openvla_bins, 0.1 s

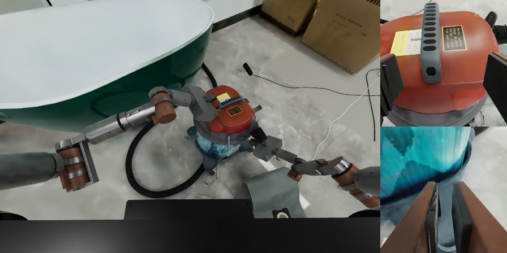R 366 89 1069, -57 -28 77, 75 -57 34, 9. L 104 -85 747, 70 4 71, 42 79 -46, 60. Base. Camera 1106, 1 -50 -86

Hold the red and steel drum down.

128 128 128 128 128 128 30 128 126 131 128 127 128 214 128 128 128
